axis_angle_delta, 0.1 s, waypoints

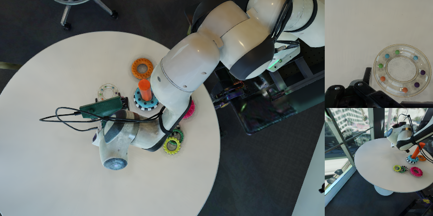R 654 -80 36, -12 -78 -62, -99 16 -1, 85. Camera 568 238 1066, -8 -18 -98, -91 41 0

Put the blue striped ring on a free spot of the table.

position: -1.3 1.4 2.2; rotation: 0.74 0.24 -0.63 15.7; gripper: 3.6
